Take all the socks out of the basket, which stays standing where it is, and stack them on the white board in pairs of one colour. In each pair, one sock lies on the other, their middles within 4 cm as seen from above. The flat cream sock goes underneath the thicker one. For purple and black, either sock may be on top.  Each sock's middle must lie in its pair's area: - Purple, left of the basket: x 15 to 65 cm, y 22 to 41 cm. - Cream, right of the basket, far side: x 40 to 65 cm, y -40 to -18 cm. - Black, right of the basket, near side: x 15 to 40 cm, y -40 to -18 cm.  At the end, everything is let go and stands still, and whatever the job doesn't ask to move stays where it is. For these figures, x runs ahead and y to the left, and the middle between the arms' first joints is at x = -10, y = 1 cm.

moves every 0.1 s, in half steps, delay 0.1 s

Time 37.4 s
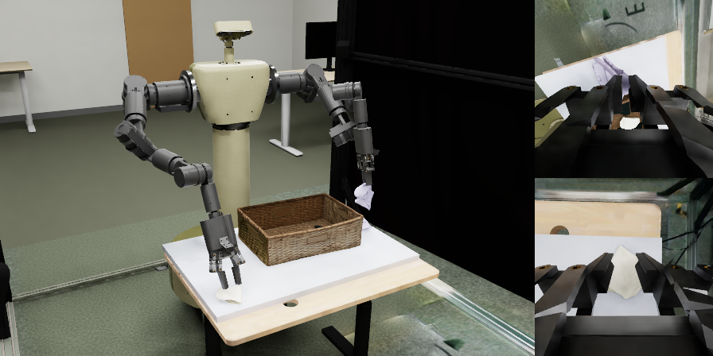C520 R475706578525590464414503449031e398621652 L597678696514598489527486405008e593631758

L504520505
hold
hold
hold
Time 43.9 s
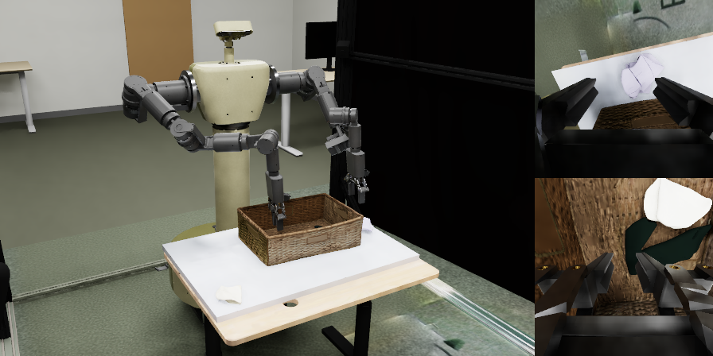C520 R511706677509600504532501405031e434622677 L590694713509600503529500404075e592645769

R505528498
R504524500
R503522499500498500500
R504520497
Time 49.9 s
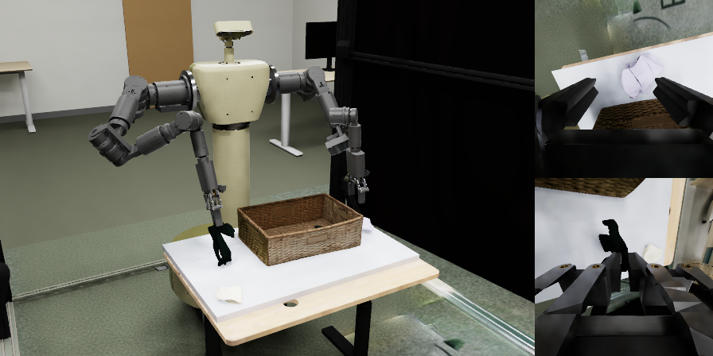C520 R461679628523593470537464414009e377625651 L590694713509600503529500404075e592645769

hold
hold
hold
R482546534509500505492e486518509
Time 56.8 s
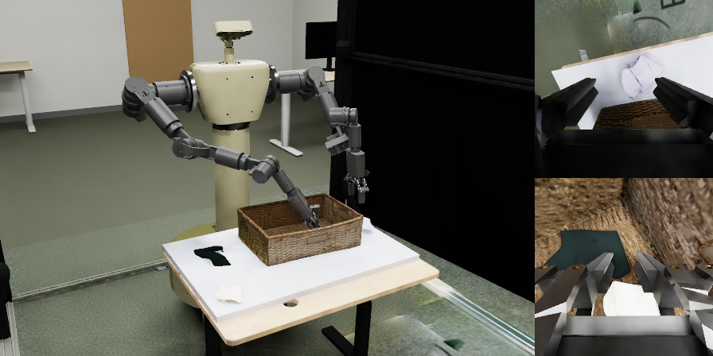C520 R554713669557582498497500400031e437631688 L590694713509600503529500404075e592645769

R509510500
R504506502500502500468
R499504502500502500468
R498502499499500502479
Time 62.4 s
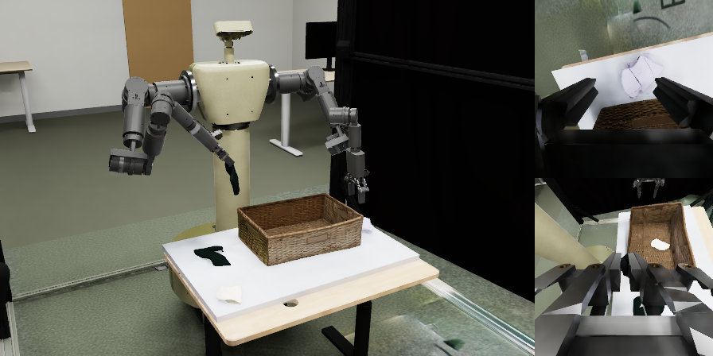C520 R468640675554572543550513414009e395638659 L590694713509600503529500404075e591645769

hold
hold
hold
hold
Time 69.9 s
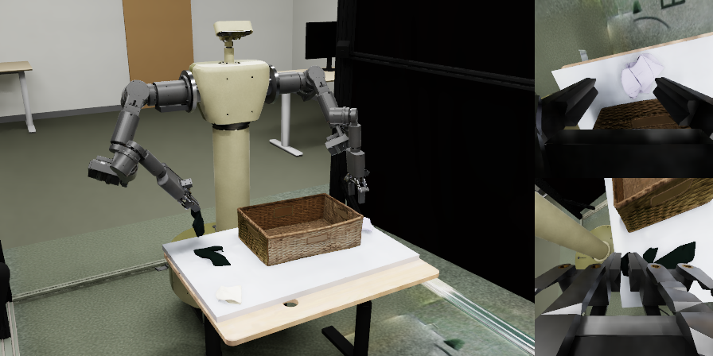C520 R439677660544576548530539413009e373651667 L590694713509600503529500404075e591645769

hold
hold
R507506490498502499491e502502501
R529518468495504493491e510502503
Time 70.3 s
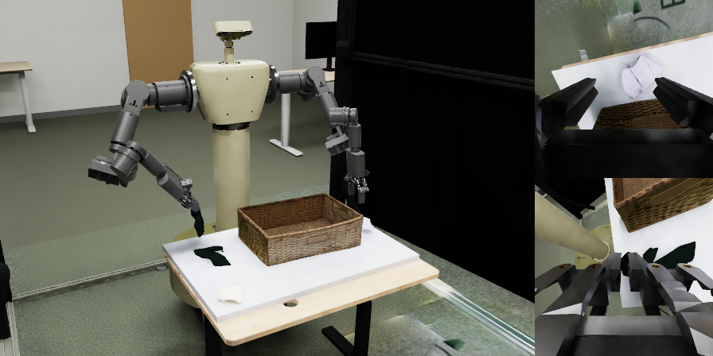C520 R439678660544576548529538412009e374651668 L590694713509600503529500404075e591645769

R550536440490506488491e522504505
R560556417484508487491e531506505
R560576405479506489491e536506508
R551590405477504492491e538506509
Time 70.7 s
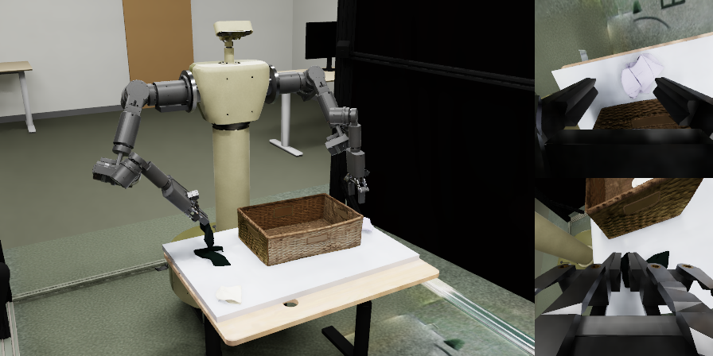C520 R449687646552576539529527408009e378652668 L590694713509600503529500404075e591645769

R536598415477502497491e536504508
R522594433478498502491e532504508
R511576454484496505491e527500505
R507546474489496503491e517500502
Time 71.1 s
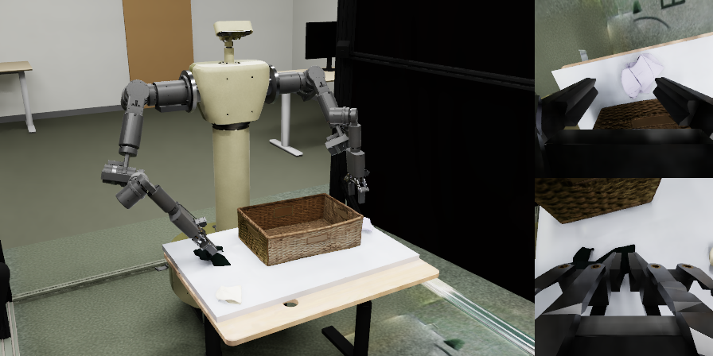C520 R456706630553581526530511405009e384653670 L590694713509600503529500404075e591645769

R503518490e506500501
R501504498
hold
hold
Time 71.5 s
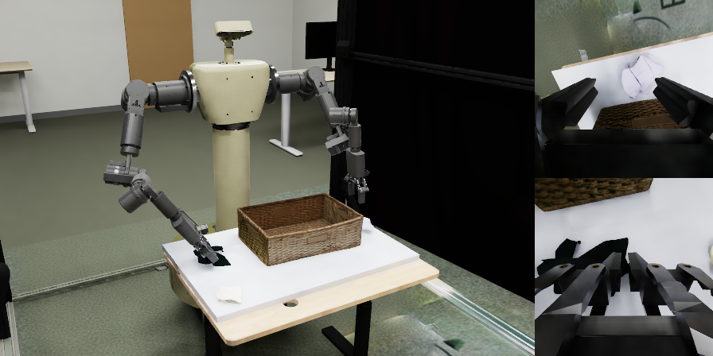C520 R456710627552582524531508405009e386653671 L590694713509600503529500404075e591645769

hold
R500500500500500500524
R500500500500500500524
R500500500500500500522
R500500500500500500506
hold
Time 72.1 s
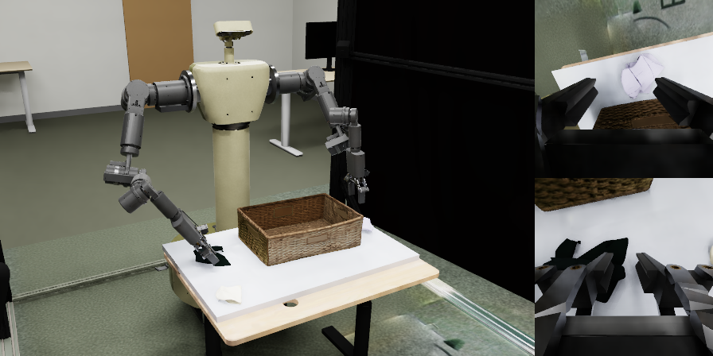C520 R456710627552582524531508405032e386653670 L590694713509600503529500404075e591645769

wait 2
R496488500
R492478498
R493472496
R493472496
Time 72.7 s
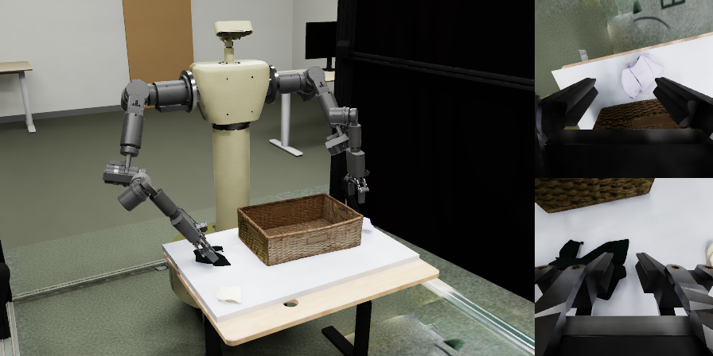C520 R456708627552582524532508405032e386653670 L590694713509600503529500404075e591645769

R493472496
R495484497
R496486498500500500540
R495482497500500500540
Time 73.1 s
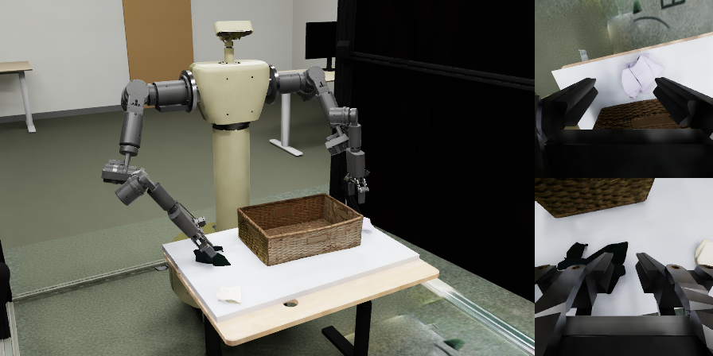C520 R455703627552582524532508405036e386651668 L590694713509600503529500404075e591645769

R496488498500500500536
R498496499500500500516
R500498500502500501505
hold
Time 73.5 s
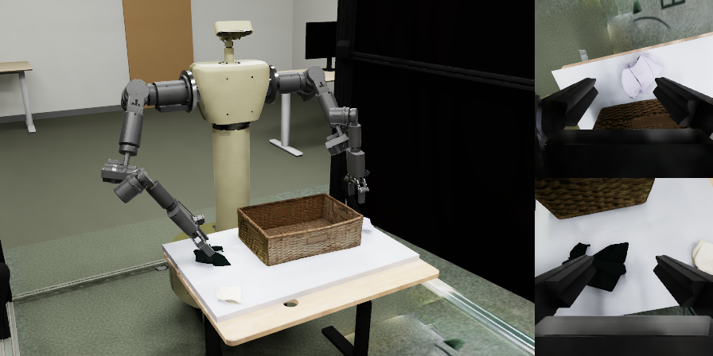C520 R454701626552582524532508406076e385651668 L590694713509600503529500404075e591645769

hold
hold
hold
R493510501499500506500e500504504
R471534503493502521500e502508508
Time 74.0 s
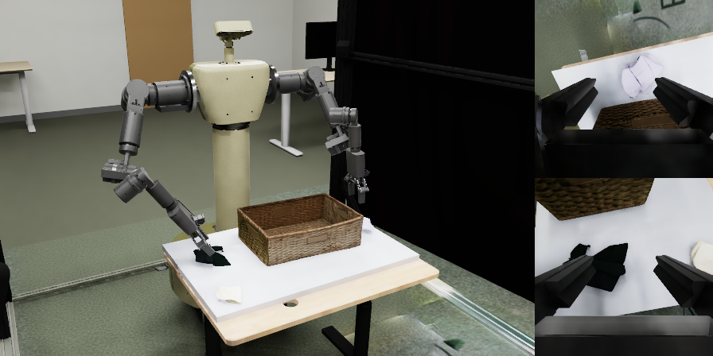C520 R454701626551582524532508405076e386651668 L590694713509600503529500404075e591645769

R445556500486504540500e505512516
R430560495481506549500e508514518
R429546485478506550500e511512517
R437528482478506541500e510510515
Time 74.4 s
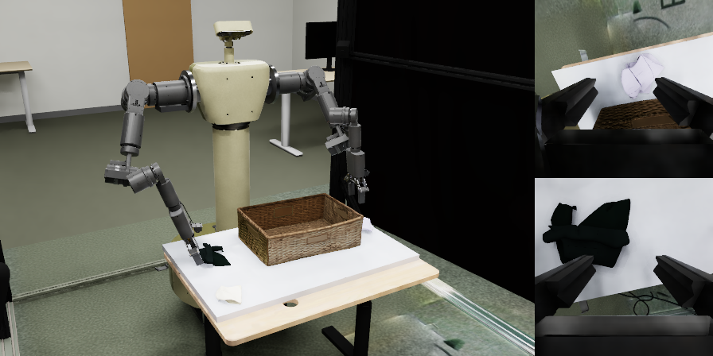C520 R442711625526596513526506404076e386653670 L590694713509600503529500404075e591645769

R460512486485504524500e505508512
R485504494493502510500e502504505
hold
hold
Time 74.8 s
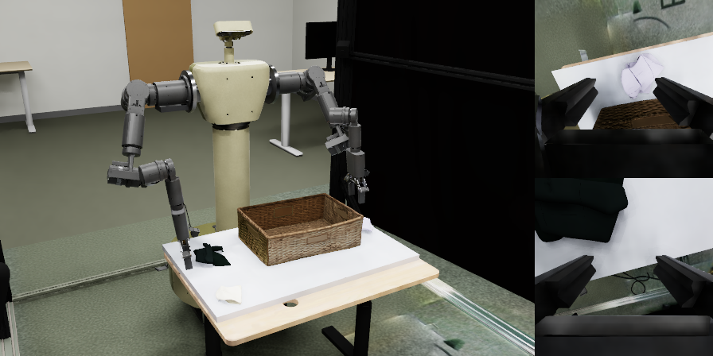C520 R435714623511599503523501403076e388654672 L590694713509600503529500404075e591645769

hold
hold
R502512501
R504524500
R506528501
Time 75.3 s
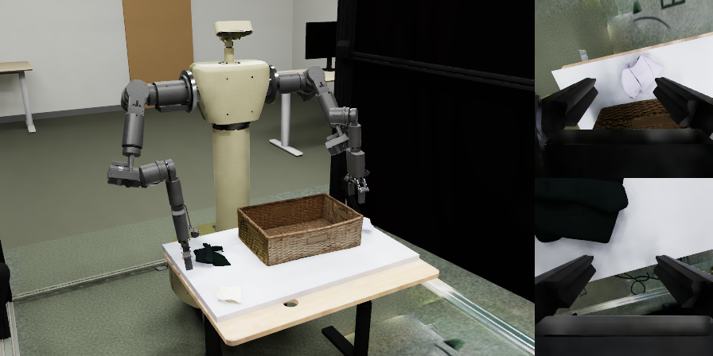C520 R435716623511599503522500403076e388655673 L590694713509600503529500404075e591645769

R508528502
R505524503
R514512503
R525502504
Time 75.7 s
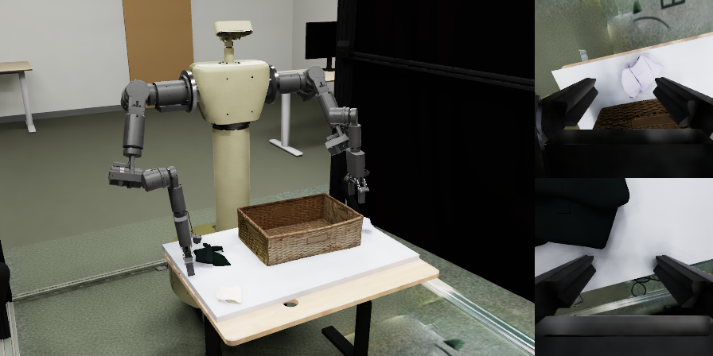C520 R437721623511599503522501403076e389656675 L590694713509600503529500404075e591645769

R529498504
R528500506
R528500506
R527500505
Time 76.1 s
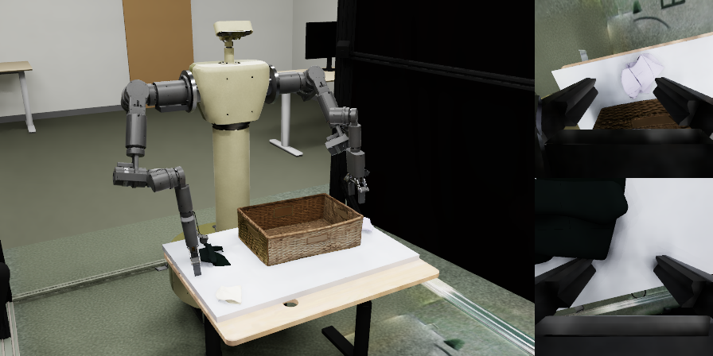C520 R442721624511599503523501403076e392655675 L590694713509600503529500404075e591645769

R521500502
R504488500
R494478499
R490474497
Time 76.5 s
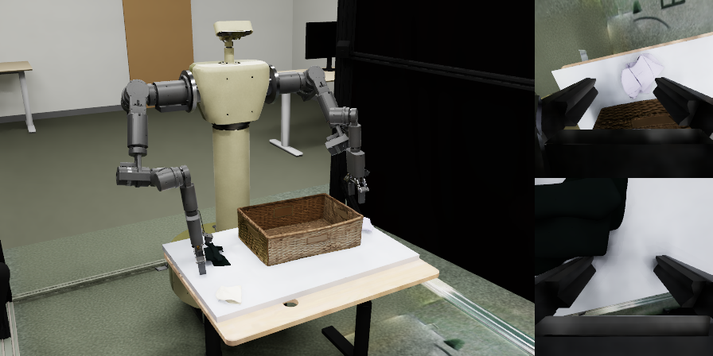C520 R445720625511599503523501403076e395654675 L590694713509600503529500404075e591645769

R488474498
R488474498
R488474498
R488474496
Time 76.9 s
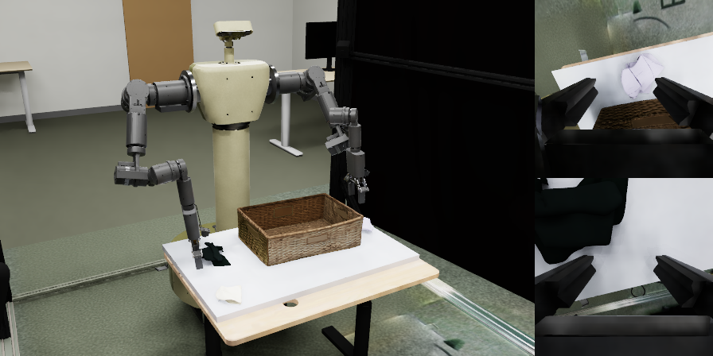C520 R442714625511599503523501403076e393653673 L590694713509600503529500404075e591645769

R488474496
R492484498
R497496501
R500500500
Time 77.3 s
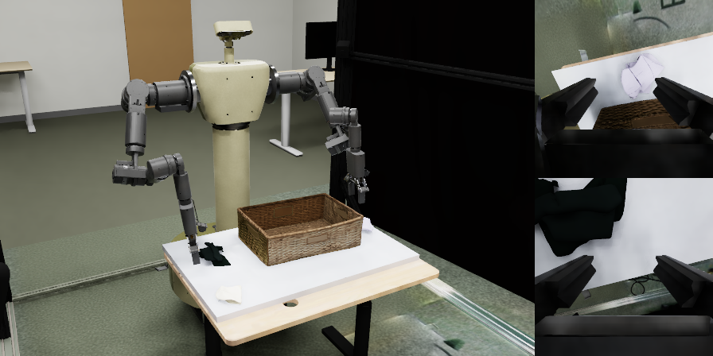C520 R441710624511599503523501403076e393652672 L590694713509600503529500404075e591645769

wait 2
L497498496500504500500e496500498
L491490484496510503500e488500489
L483480468493516505500e475500480
L475474457492524507500e462500469
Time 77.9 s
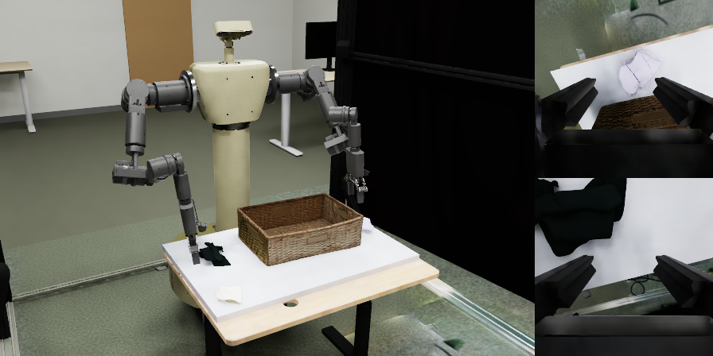C520 R441710624511599503523501403076e393652672 L588692710508600500521498402075e588645767

L465470452492530507500e452496463
L458466451491532509500e446494460
L456464451491534509500e445490459
L455466458491532509500e444488461
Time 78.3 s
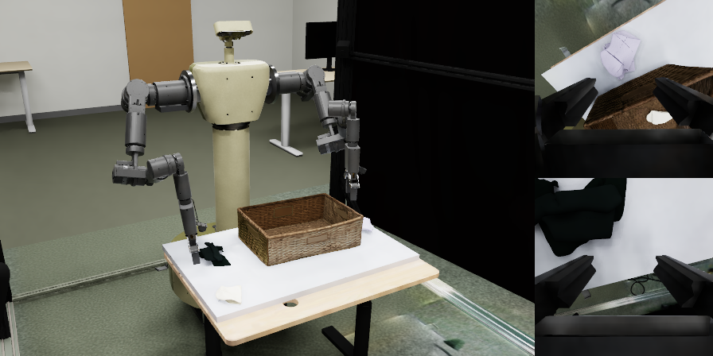C520 R441710624511599503523501403076e393652672 L580685700501600492497492400075e578644760

L455470465494530508500e445488466
L460474474494528506500e452488470
L467480480494522506500e463490480
L479490489497512505500e479494489
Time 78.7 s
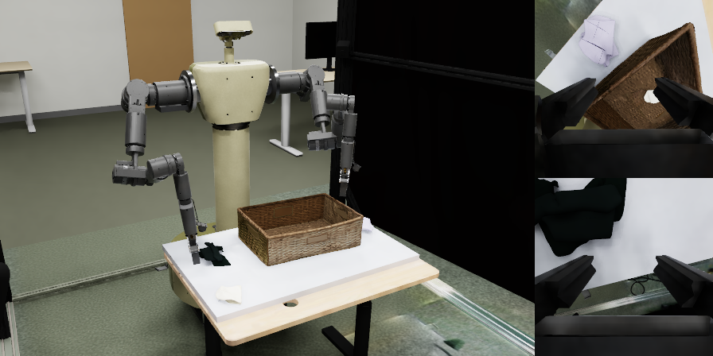C520 R441710624511599503523501403076e393652672 L572680694494599488477487404075e569642754

L491496495e491496495
hold
hold
hold
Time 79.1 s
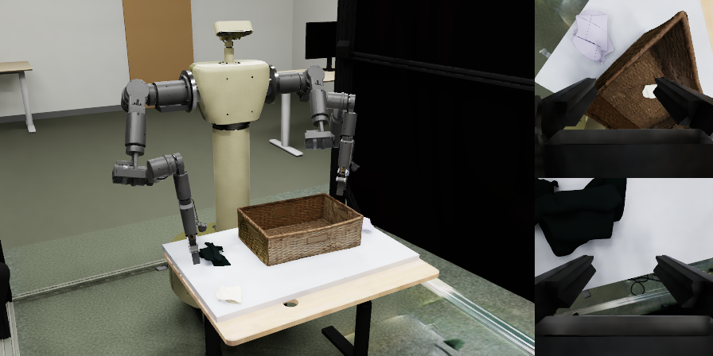C520 R441710624511599503523501403076e393652672 L571679693492599488475487404075e567641753

hold
L496502491499506497500e501498498
L482506470495524493500e502496496
L463514442490544488500e504492493
L441526423488562484500e506488489
L424540417487574482500e507486488
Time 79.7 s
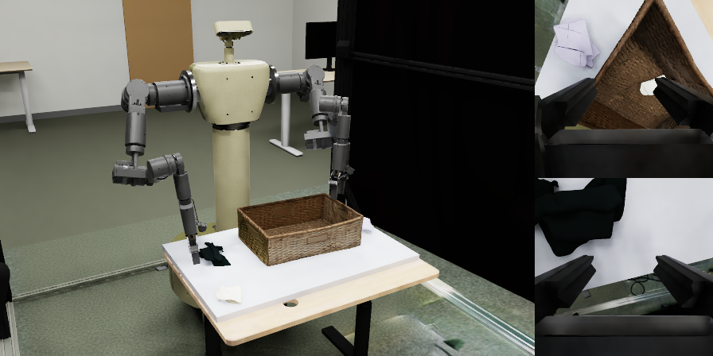C520 R441710624511599503523501403076e393652672 L565682685496599485452485414075e568640752

L414554423486582479500e505484487
L412564435489584478500e505484487
L416574449492578480500e503482486
L429576462494570481500e500484487
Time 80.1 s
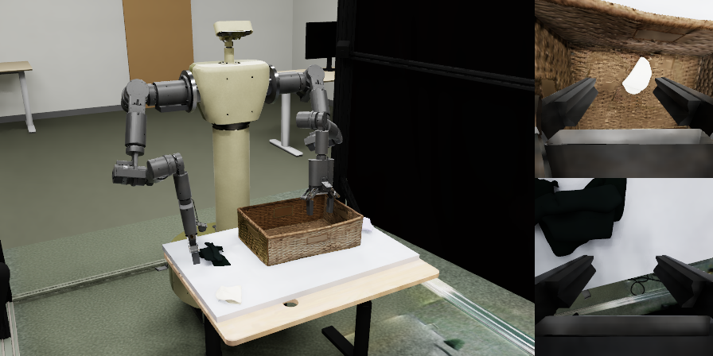C520 R441710624511599503523501403076e393652672 L547693669500598478409490459075e569637749

L444570477495560484500e500488491
L464556487498544487500e501492494
L480534494499526493500e500494496
L493512496499510497500e501498498
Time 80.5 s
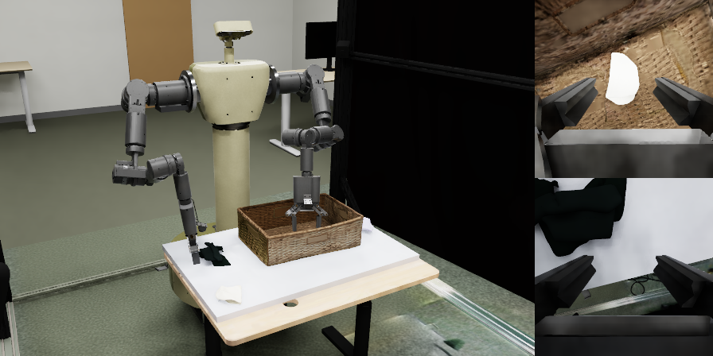C520 R441710624511599503523501403076e393652672 L536707665501597476400500497075e568634747

hold
hold
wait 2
L501512498
L503522495
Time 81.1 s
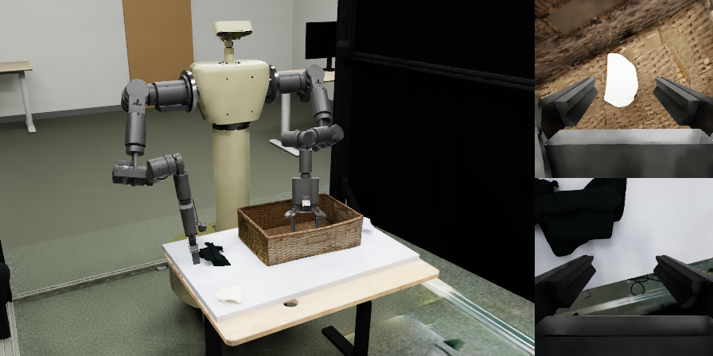C520 R441710624511599503523501403076e393652672 L536708664501597475400501500075e568634747

L504526493
L505524496e476524510
L502522496e474526511
L499522497499496502500
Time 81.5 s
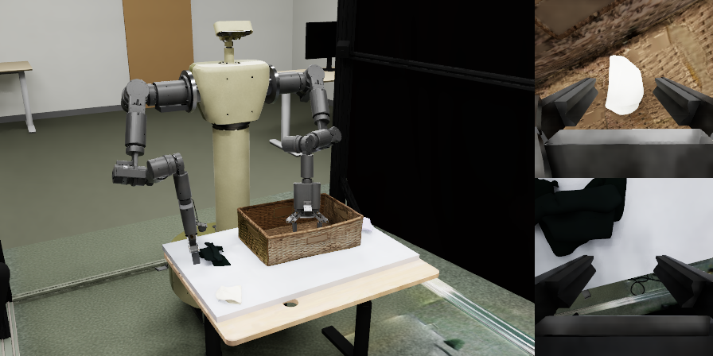C520 R441710624511599503523501403076e393652672 L537712663501597475400501500075e566636748

L502518496
L502516496
L502514496
L501508498
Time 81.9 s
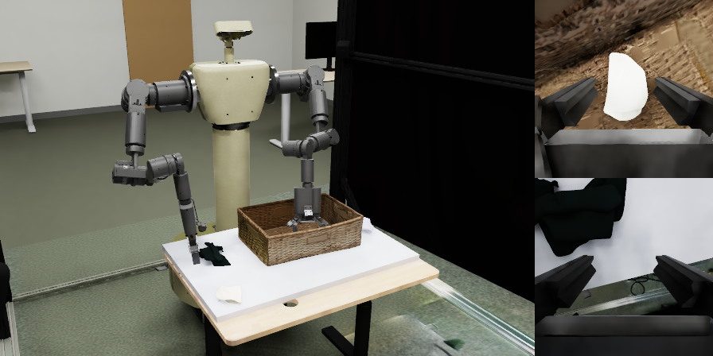C520 R441710624511599503523501403076e393652672 L538716662501597474400501499075e564638749

L500504500500500500495e486506501
L500500500500500500495e486506501
L499500502502500501495
L500500500500500500495
